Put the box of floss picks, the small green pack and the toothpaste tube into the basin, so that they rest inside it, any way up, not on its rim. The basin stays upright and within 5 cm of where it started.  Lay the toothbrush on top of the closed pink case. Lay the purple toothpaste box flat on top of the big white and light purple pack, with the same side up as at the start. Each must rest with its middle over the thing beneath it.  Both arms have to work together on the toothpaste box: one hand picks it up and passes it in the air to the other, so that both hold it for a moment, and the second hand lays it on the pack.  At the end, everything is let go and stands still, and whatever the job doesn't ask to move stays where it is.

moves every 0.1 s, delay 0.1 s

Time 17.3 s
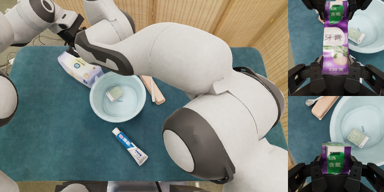C568 R467671364501600499465500406048e532570271 L441669373547586482466500406047e419563275

R499490500500500500536
R500482500500500500530
R509476493500501500521 L490499503500501500490
R516476487499501500513 L481500506500503500490
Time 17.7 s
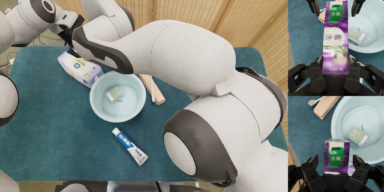C568 R466665364500600500465500406076e533568269 L440669373547587482465500406047e419564276

R534493475498503498500 L462505511500508500490
R545508467498505498500 L451508515500512500490
R551522461499507498500 L446510517499513500490
R551523462500508498500 L448510517499514500490
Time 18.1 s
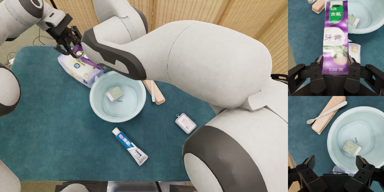C568 R481663354503600498460499408085e539559260 L424672378544587477454500411047e414572282

R550521462498508496500 L461515514499511500490
R548521463498509496500 L471519511499507500490
R549521464498510497500 L486520505499504500490
R549521464499509497500 L494518503
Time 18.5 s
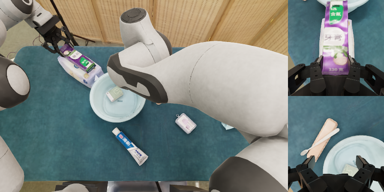C568 R501671339508600495448500414085e544551249 L408680383540587471442500419047e408586290

R550521463498509497500 L500512500
R549521463498509497500 L499509501
R550521463498509497500 L499504500
R550520464498509497500
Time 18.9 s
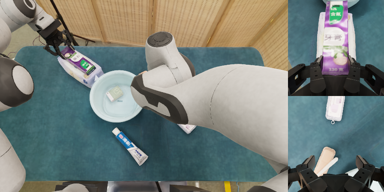C568 R522680324512599490437500422085e547547240 L408685383540587470441499419047e407590292

R549522464498508497500
R548524464498507498500
R539528471499505499500
R530529477499503499500
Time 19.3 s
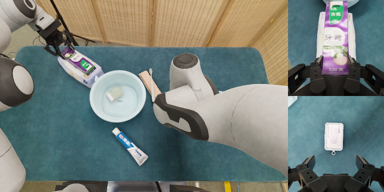C568 R542689309514598485429500430085e551545236 L408685383540587470441499419047e407590292

R515522488
R506516494
R502506499
R501503498
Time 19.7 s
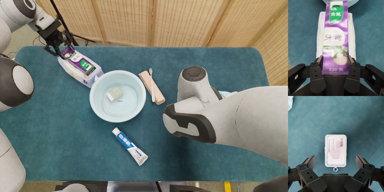C568 R548697305514598485428500431085e552546240 L408685383540587470441499419047e407590292

R501501499
R501501499
R501501498
R501501498
R501501498
hold
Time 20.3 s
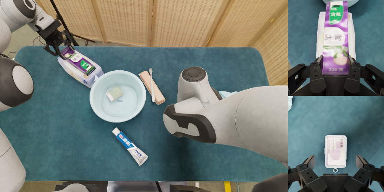C568 R548697304514598485428500431085e552546240 L408685383540587470441499419047e407590292

hold
R501510498
R503520497
R504527496
R504524498
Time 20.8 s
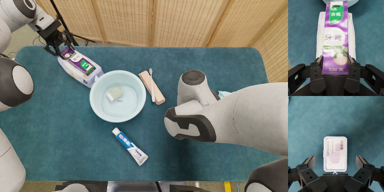C568 R549702303514598484427499431085e553548244 L408685383540587470441499419047e407590292

R502515499
R501510500
R500505500500501500460
R501502501500501500460
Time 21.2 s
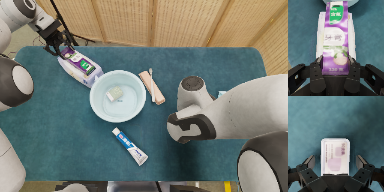C568 R550709302514598484427499431083e554551250 L408685383540587470441499419047e407590292

R500500501500500500460
R500500501500500500460
R500500500500500500460
R500500500500500500460
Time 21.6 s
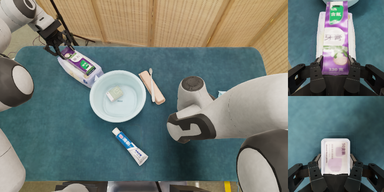C568 R550709302514598484427500432054e554551251 L408685383540587470441499419047e407590292

R500500500500500500460
R500500500500500500460
R500491500500500500460 L500500500500500500521
R500483500 L500499500500500500521
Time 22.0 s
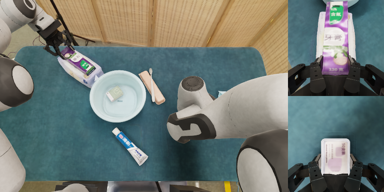C568 R550709302514598484427500432054e554550249 L408685383540587470441499419047e407590292

R490465502500495500490 L496492503500500499521
R481455504500491500490 L493485505500500499515
R466457507500486500490 L491472504503500503506
R459466509499483500490 L492465500505500507500
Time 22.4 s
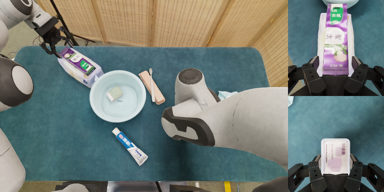C568 R545695304516598487434501424054e551546239 L406681385540587471441500419068e407589291

R454478512499481500490 L501464488508500513500
R475489508499489500490 L504480486507500510500
R475490508500489500490 L508485479509500513500
R467491511499481500490 L507484476512500517518
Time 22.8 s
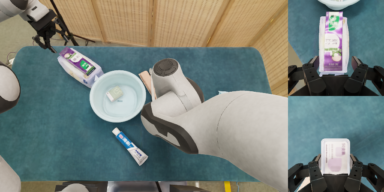C568 R529686309519598490453500412054e547544233 L406668381527594480441500419067e413571280

R449486515500477500490 L513473467515500521518
R451489513499478499490 L517483466512500516515
R458492515500478500490 L510501474508500511506
R456496516500478500490 L500515489503499505500
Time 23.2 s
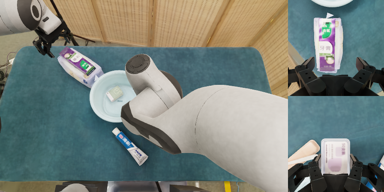C568 R510681314521598497485500401054e544546237 L411660370503600498441500419085e423553261

R452498515500478500490 L499512496
R452505515499479499490 L499503500
R453510516500481499490
R458525515500483499490
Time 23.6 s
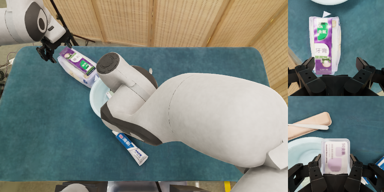C568 R490682320520598504518500402054e539550246 L412664368500600499441500419085e424552260

R462535513500484500490
R476541509500490500490
R488538507500496500490
R497526504
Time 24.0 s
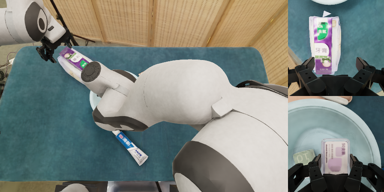C568 R477697324520598507536499407054e533560260 L411664368500600499441500419085e424552260

R497519502
R499512502
R499510501
R499504502
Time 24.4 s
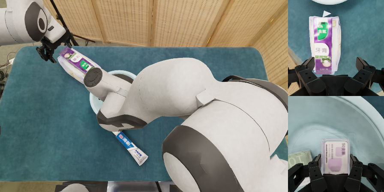C568 R477706325520598507537499407054e531565265 L411664368500600499441500419085e424552260

R499500502
R500498501
hold
hold
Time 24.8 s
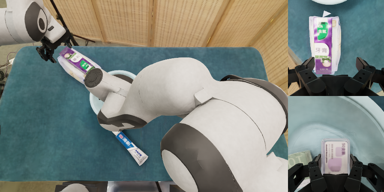C568 R476706325520598507537499407054e530565265 L411664368500600499441500419085e424552260

hold
hold
R500499500500500500514
R500499500500500500514
R499489500500500500514
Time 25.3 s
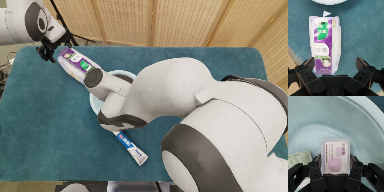C568 R476706325520598507537499407056e531565265 L411664368500600499441500419085e424552260

R500480500500500500509
R500462493500505500500
R501453486500510500500
R502459473499519500500
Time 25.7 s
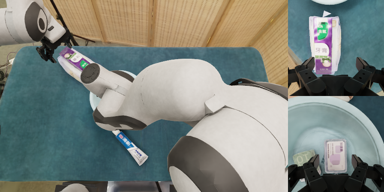C568 R476695324520598507532500405068e532560259 L411664368500600499441500419085e424552260

R501472463499527501500
R502490459499530501492
R501496460500530500492
R501500460499531500494
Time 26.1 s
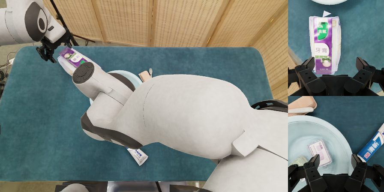C568 R477685309521598499492500400063e535552247 L411664368500600499441500419085e424552260

R500501461499531501500
R502506460500531501500
R502510459500530500500
R502517464500524500500
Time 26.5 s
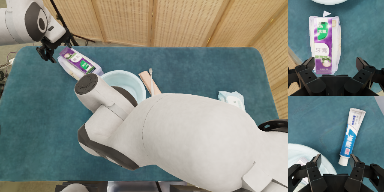C568 R478686293518598489447500415060e535549241 L411664368500600499441500419085e424552260

R502521472500519501500
R502519486500510501500
R501516493
R498507501
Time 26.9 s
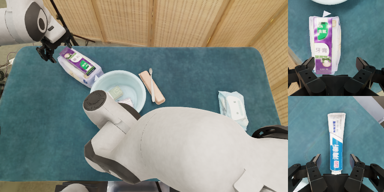C568 R479694282515598485429500429060e535548239 L411664368500600499441500419085e424552260

R498502501
hold
hold
hold
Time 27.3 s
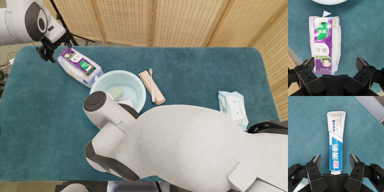C568 R479695282515598485429500429060e534549241 L411664368500600499441500419085e424552260

hold
R501511499
R503523497
R504530496
R503528496
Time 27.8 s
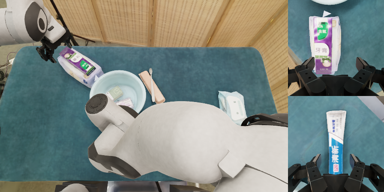C568 R480700281515598484429500429060e533551244 L411664368500600499441500419085e424552260

R502517499
R501512499
R500506500501501500460
R499503500501501500460
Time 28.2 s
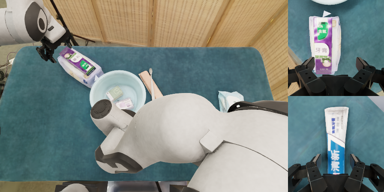C568 R481707281515598484429500430059e531554249 L411664368500600499441500419085e424552260

R499501499500500501460
R500501500500499501460
R500501500500500500461
R500501500500500500464
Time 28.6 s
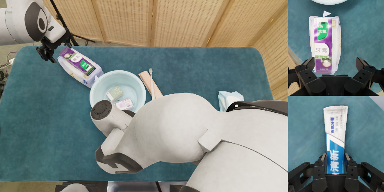C568 R480708281515598485429500430035e530554250 L411664368500600499441500419085e424552260

R500501500500500500464
R500492500500500500464
R500483500
R500461499
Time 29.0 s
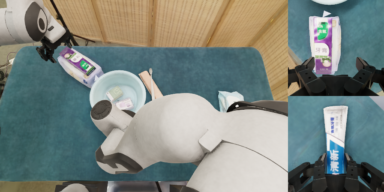C568 R480706281515598485429500430035e531553248 L411664368500600499441500419085e424552260

R501445498
R498445508
R496455518
R490473540
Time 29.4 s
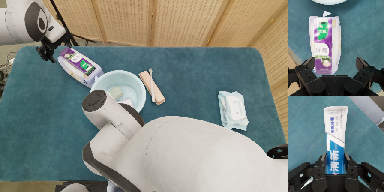C568 R480686283515598486429501430035e537546235 L411664368500600499441500419085e424552260

R487481554
R483491563
R482497562
R482500561
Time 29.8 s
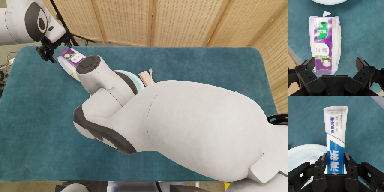C568 R475680306514598485428500430035e535551245 L411664368500600499441500419085e424552260

R483500562
R485507556
R486514549
R490524527
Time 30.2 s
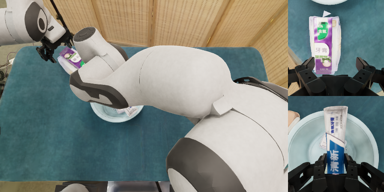C568 R469683330514598485428500430035e531562262 L411664368500600499441500419085e424552260

R495529512
R499525500
R498519501
R499511501
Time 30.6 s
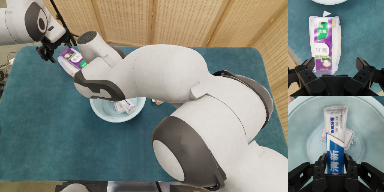C568 R467695335515598485429500430035e528571270 L411664368500600499441500419085e424552260

R499509501
R499504501
hold
hold
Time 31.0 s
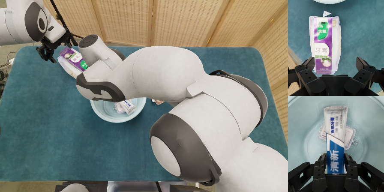C568 R467698335515598485429500430035e527572271 L411664368500600499441500419085e424552260

hold
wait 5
R500499500500499500521
R500499500500499500521
R500490500500500500521
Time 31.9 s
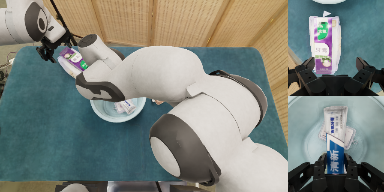C568 R467698336515598485429500430038e527572270 L411664368500600499441500419085e424552260

R500480499500500500515
R507461495502500502506
R514449492503500505500
R528445486506500508528
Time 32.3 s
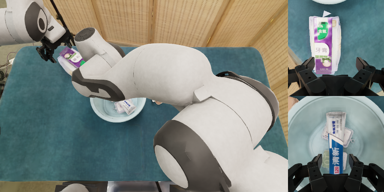C568 R468686336514598487429501430056e530566265 L411664368500600499441500419085e424552260

R534449484508499510528
R532461482508499508526
R527468483506500506518
R516486489502500504509
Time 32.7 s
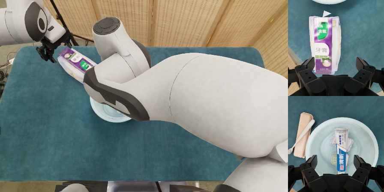C568 R481665330503600498429501430080e540550245 L411664368500600499441500419085e424552260

R511500494
R504507498
R500503500
hold
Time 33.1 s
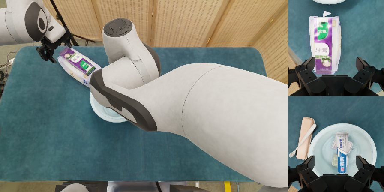C568 R484664328500600499429499430085e542547240 L411664368500600499441500419085e424552260

hold
hold
hold
hold
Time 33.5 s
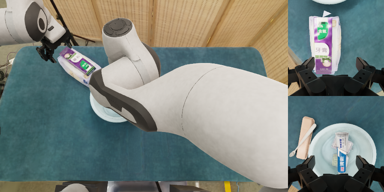C568 R484664328500600499429499430085e542547239 L411664368500600499441500419085e424552260

hold
hold
hold
hold
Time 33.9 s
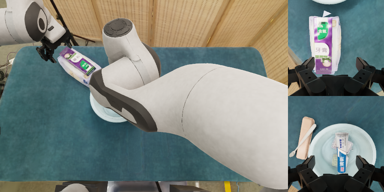C568 R484664328500600499429499430085e542547239 L411664368500600499441500419085e424552260

hold
hold
hold
hold
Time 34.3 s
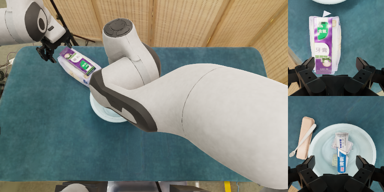C568 R484664328500600499429499430085e542547239 L411664368500600499441500419085e424552260

done
